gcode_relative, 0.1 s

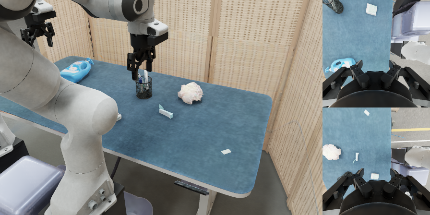R 333 -255 284, -3 0 -100, -100 4 3, 85. L 321 243 302, -2 0 -100, -100 -1 2, 85. Camera -378 -704 691, 74 39 -55, 46 -89 0

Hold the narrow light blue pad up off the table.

T1 G91 G1 X10.8 Y-2.6 Z-9.7 A0.7 B-0.2 C-0.5 S84.9
